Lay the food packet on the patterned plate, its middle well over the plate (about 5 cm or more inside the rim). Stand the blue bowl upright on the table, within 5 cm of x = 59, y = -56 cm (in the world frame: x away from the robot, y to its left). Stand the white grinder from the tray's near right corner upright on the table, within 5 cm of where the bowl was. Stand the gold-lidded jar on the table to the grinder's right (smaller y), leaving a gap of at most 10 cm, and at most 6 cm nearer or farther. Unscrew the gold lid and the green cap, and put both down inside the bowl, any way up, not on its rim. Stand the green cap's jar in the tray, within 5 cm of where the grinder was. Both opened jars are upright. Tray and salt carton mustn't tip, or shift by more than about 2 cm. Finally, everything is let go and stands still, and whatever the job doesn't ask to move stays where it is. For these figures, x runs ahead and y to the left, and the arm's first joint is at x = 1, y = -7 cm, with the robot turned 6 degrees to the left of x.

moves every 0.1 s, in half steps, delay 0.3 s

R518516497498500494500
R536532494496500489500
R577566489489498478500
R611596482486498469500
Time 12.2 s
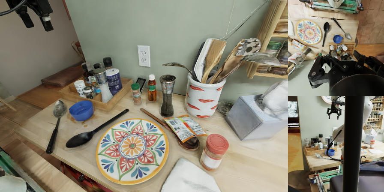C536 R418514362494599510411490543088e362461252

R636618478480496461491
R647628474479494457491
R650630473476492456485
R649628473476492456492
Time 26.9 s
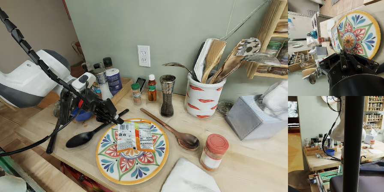C536 R472591333578555469449583520007e389454300

R509546505505498507493
R511540506504498505514
R512534508504498505511
R514530509504498505528
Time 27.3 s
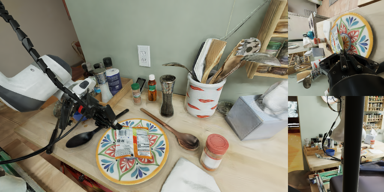C536 R470596332575558469445581521007e392455303

R514526509503498503520
R514522509503498503516
R514520507503498503506
R514518507
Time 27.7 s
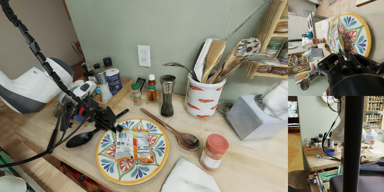C536 R469599332575559470445581521024e394456304

R513516506
R513516506
R510516504
R508514503
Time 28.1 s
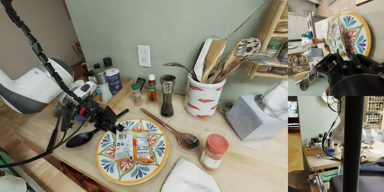C536 R470600332575559470445581521035e395456305

R503510503
R500504504
hold
R498496501
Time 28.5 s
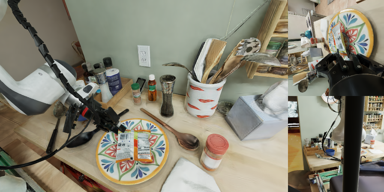C536 R471601332574560471444580522035e397456306

R498496501
R498496501
R498496501
R498496501
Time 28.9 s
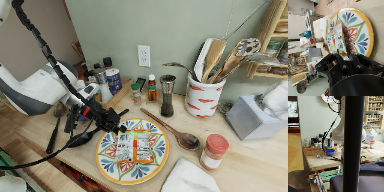C536 R471602333574561471443579522035e398457307

R498496501
R498496501
R497496499
R497496499
R497496499
R497496499
R497496499
R497496499
R497498499
R497500497
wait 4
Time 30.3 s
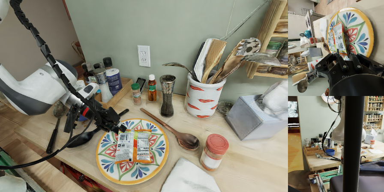C536 R471602333574561471444580522035e397457306

hold
R484496509
R467492515
R448466525
R437440531
R426400542
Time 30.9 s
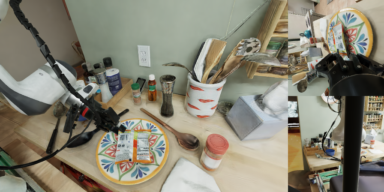C536 R470602333574561472443579522035e396456306

R418366548
R413362552507498517500
R412370550521496537500
R407410554536496559500
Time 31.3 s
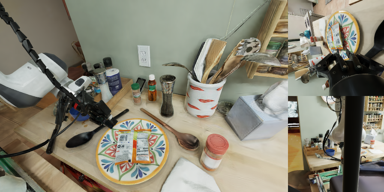C536 R461596340573562472443578524035e388454301

R401444561546494572500
R395494565551494581500
R390532570553494584500
R404570562553494584500
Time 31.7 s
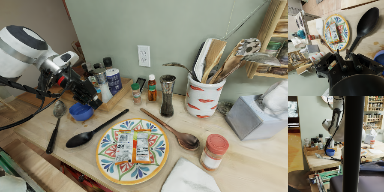C536 R447580350560577479430563533035e372452283

R421592555550494583500
R452590536537496565500
R479580523526496548500
R501556513512498525500
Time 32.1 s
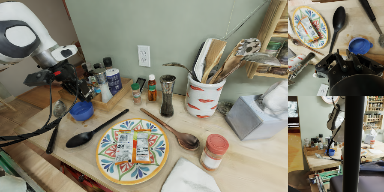C536 R430582361521597507411517543035e374453270

R510534509504498511500
R515518505
R517508504
R519506503
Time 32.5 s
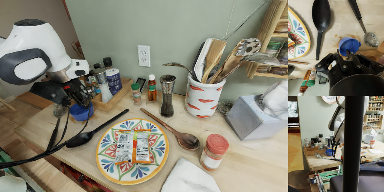C536 R424592364496597522411486543035e387453272

R519506503
R517506504
R514504503
R508504503
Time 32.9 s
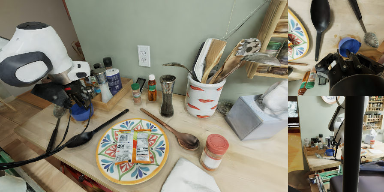C536 R424593364495597522411485543035e389453274

R503502501
R500502500
hold
hold
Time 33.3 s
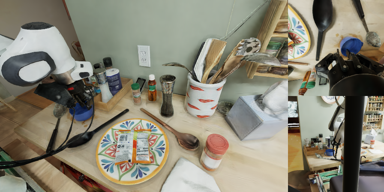C536 R426594365495597522410486542035e389453276

hold
hold
hold
hold
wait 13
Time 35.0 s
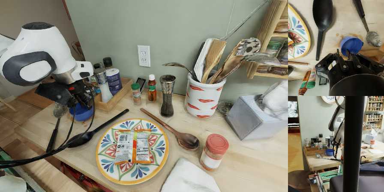C536 R426594365495598522410486542035e389453277

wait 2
R501514502
R500528504
R499546509
R502564510
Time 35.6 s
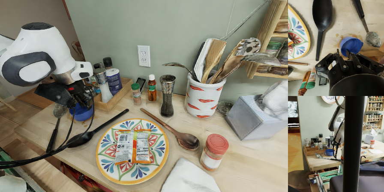C536 R426594365495597522411486542035e390453277

R506566509494498496500
R511560506493498494500
R516540507493498492500
R522522511494498491500
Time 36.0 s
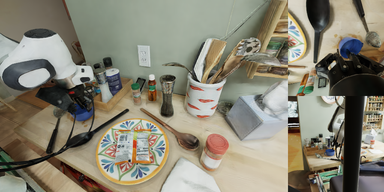C536 R424598366493597524411482543035e392453281

R522510511495498493500
R522504511498498494500
R519502510
R516502509
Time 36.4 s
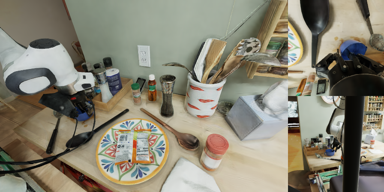C536 R423604365493597522411484543035e394453290

R512502508
R509504505
R505504502
hold
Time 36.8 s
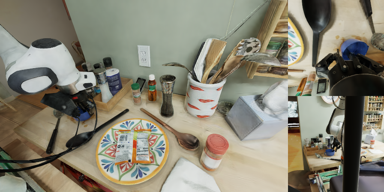C536 R425604366494597522411485542035e394453291

hold
hold
hold
R497496499
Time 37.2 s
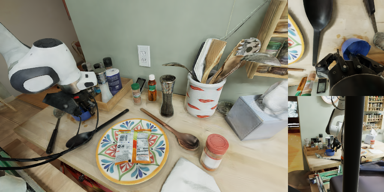C536 R426605367496598521410487542035e393453293

R496496501
R496496501
R496496500
R496496501
R496496500
R496498500
R497498499
R497500497
R497500497
R497502497
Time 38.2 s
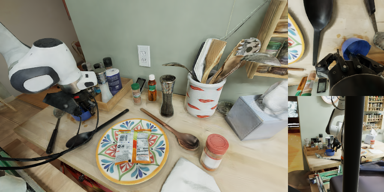C536 R426605367496598522410487542035e393453293

R497502497
hold
hold
hold
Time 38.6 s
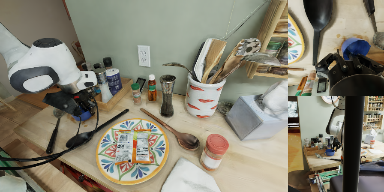C536 R426605367496597522410486542035e394453293

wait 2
R500500500500500500465
R500500500500500500465
R500500500500500500468
R500500500500500500477
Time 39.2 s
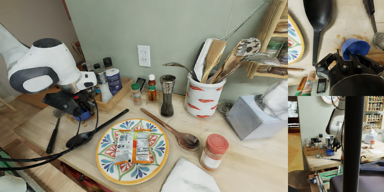C536 R426605366495598522410487542034e394453293

R500500500500500500487
R500500500500502500495
hold
hold
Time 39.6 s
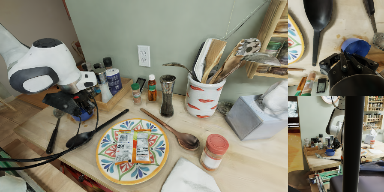C536 R426605366495598522410487542005e394453293

hold
hold
hold
hold
R503480492
